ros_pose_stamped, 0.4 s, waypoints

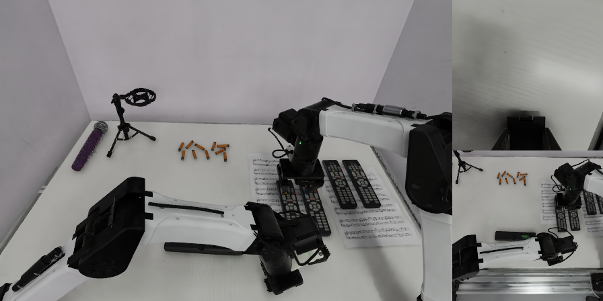R 336 -184 93, 4 -1 -100, -4 100 -1, 62. L 129 -137 17, 9 -31 -95, -96 -29 0, 30. Camera -176 7 670, 76 0 -65, 1 -100 2
right_pose: {position: {x: 0.3361, y: -0.1843, z: 0.0932}, orientation: {x: -0.019, y: 1.000, z: -0.004, w: 0.019}}
right_gripper: {position: 0.0618}
left_pose: {position: {x: 0.1288, y: -0.1368, z: 0.0167}, orientation: {x: 0.791, y: -0.590, z: 0.131, w: 0.096}}
left_gripper: {position: 0.0303}

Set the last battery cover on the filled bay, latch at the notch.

right_pose: {position: {x: 0.3361, y: -0.1842, z: 0.0930}, orientation: {x: -0.019, y: 1.000, z: -0.004, w: 0.019}}
right_gripper: {position: 0.0615}
left_pose: {position: {x: 0.1511, y: -0.1060, z: 0.0972}, orientation: {x: 0.748, y: -0.636, z: 0.154, w: 0.114}}
left_gripper: {position: 0.0255}
